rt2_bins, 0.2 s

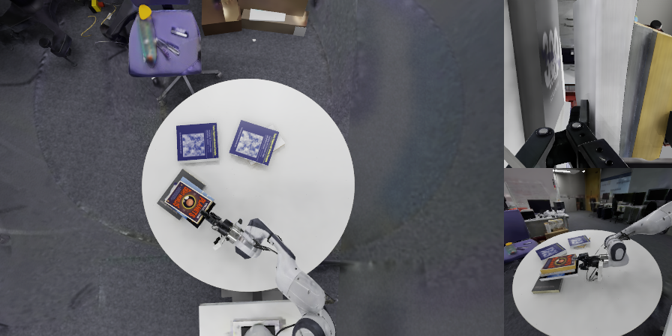R 647 250 112, 61 79 -1, 2 0 100, 58. Camera 745 2 1168, 10 -1 -99, -4 -100 0

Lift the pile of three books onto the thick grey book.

0 128 129 128 128 129 129 203
